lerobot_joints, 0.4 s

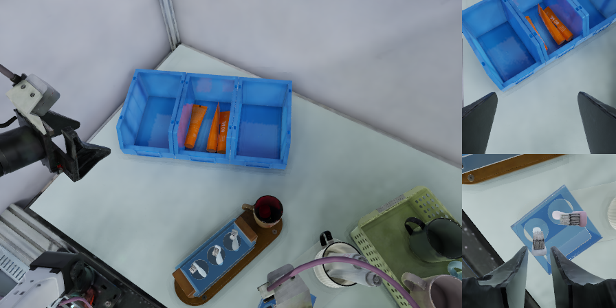R joints 46 59 50 -43 -7 -7, 170 -109 166, 35 52 -78, 82 -57 -1, 22. L joints 26 47 62 -46 30 17, 244 344 304, 89 -13 -43, -15 -99 0, 84. Camera 149 -28 770, 38 24 -89, 52 -86 -2
{"right_j1.pos": 46.3, "right_j2.pos": 58.8, "right_j3.pos": 49.8, "right_j4.pos": -42.7, "right_j5.pos": -6.8, "right_j6.pos": -7.1, "right_grip.pos": 26, "left_j1.pos": 25.8, "left_j2.pos": 46.8, "left_j3.pos": 62.3, "left_j4.pos": -46.2, "left_j5.pos": 30.1, "left_j6.pos": 17.1, "left_grip.pos": 99}

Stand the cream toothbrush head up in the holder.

{"right_j1.pos": 46.4, "right_j2.pos": 58.7, "right_j3.pos": 54.1, "right_j4.pos": -45.8, "right_j5.pos": -7.0, "right_j6.pos": -6.9, "right_grip.pos": 27, "left_j1.pos": 25.8, "left_j2.pos": 46.8, "left_j3.pos": 62.3, "left_j4.pos": -46.2, "left_j5.pos": 30.1, "left_j6.pos": 17.1, "left_grip.pos": 100}
